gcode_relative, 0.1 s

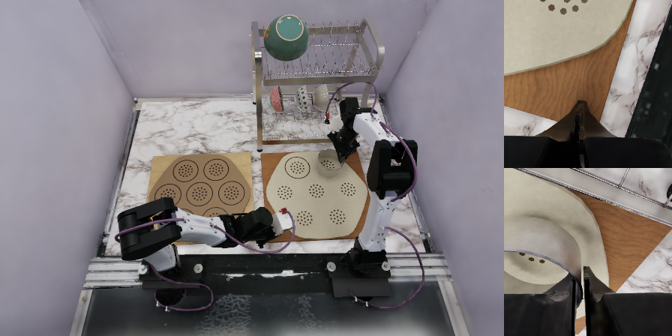R 398 -307 61, 15 1 -99, 40 -92 5, 5. L 112 -38 31, 23 -73 -65, -96 -30 0, 0. Camera -165 40 972, 50 0 -87, -1 -100 0

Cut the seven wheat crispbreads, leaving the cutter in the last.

T1 G91 G1 X0.5 Y-0.4 Z-3.3 A-0.1 B-0.1 C-0.2 S0.0
